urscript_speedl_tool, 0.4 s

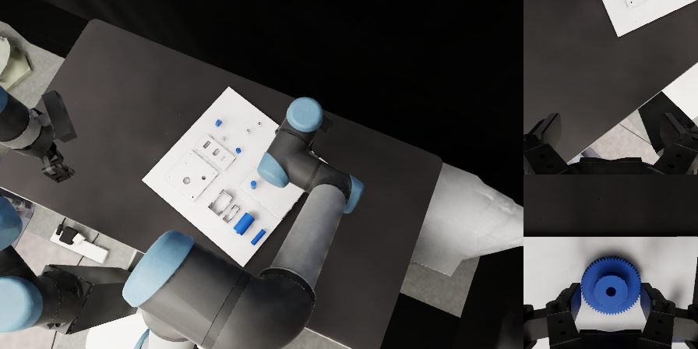R 96 1081 334, 1 100 1, 77 0 -64, 52. L -422 814 247, -1 100 0, 44 0 -90, 85. Camera 1130, 0 97 24, 100 0 0

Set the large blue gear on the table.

speedl(in_tool([-0.001, 0.000, 0.010, 0.00, 0.00, 0.00]), a=5) # right
rq_move(99) # right
speedl(in_tool([0.000, 0.000, 0.000, 0.00, 0.00, 0.00]), a=5) # left
rq_move(0) # left
